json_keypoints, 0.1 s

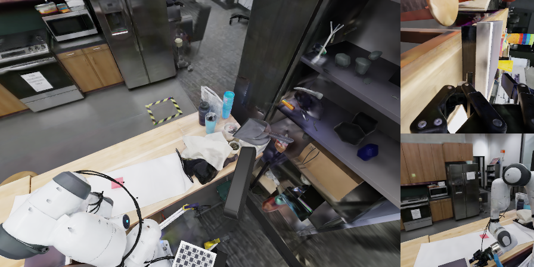R 288 297 61, 35 86 -37, 14 34 93, 46. Camera -149 -203 1116, 45 -35 -82, -62 -78 0
{"arm": {"points": [246.3, 193.9, 105.1, 283.5, 286.1, 30.1, 292.9, 308.6, 91.9]}}

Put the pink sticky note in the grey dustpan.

{"arm": {"points": [249.8, 195.3, 171.2, 283.2, 260.4, 63.2, 308.3, 309.7, 148.9]}}
